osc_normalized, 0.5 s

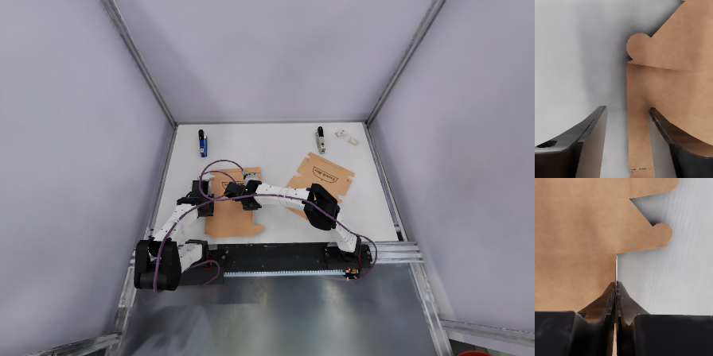R 221 96 45, 44 0 -90, 3 -100 2, 2. L 202 316 24, 39 13 -91, 2 -99 -13, 37. Camera -140 39 951, 49 -1 -87, -3 -100 0

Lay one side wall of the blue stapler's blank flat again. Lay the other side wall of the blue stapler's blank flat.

[0.000, 0.000, 0.000, 0.000, 0.000, 0.000, 1.00, 0.002, -0.005, -0.067, -0.001, 0.003, 0.005, 0.22]
